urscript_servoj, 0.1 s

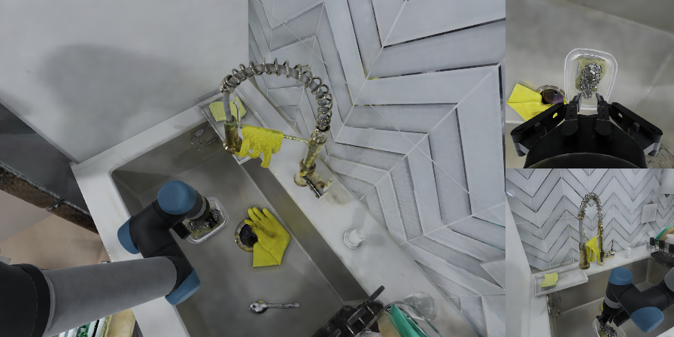R joints -193 -45 114 -169 -85 -187, 597 25 -128, 18 5 -98, 8 99 7, 30. Camera 487 -257 727, 35 28 -89, 64 -77 0
servoj([-3.3628, -0.7832, 1.9968, -2.9475, -1.4817, -3.2643])
rq_move(165)

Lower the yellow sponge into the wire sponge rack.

servoj([-3.3610, -0.8558, 2.0048, -2.8820, -1.4820, -3.2625])
rq_move(135)
